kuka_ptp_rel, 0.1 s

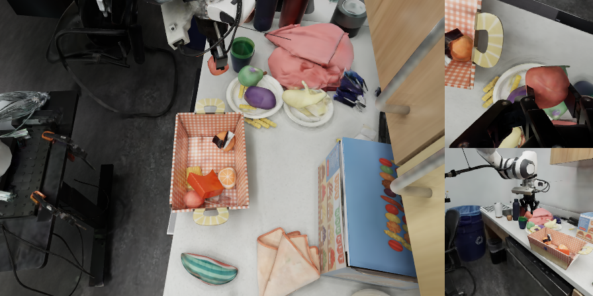R joints 4 25 7 -88 -2 119 3, 699 127 189, 10 6 -99, -16 99 4, 38. Camera 654 -410 749, 6 45 -89, 100 -8 2

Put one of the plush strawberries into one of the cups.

PTP_REL {A1 0.70, A2 1.28, A3 0.11, A4 2.05, A5 -0.21, A6 -0.61, A7 0.11}
GRIP(0.2)
